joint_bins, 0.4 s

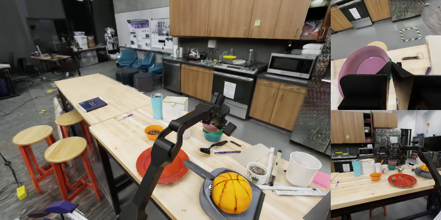R joints 1 132 129 -36 -3 16, 631 20 135, 77 6 -63, -12 -96 -24, 0. Camera -121 -329 613, 63 64 -44, 70 -71 -4

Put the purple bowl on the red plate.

128 126 125 129 128 128 0
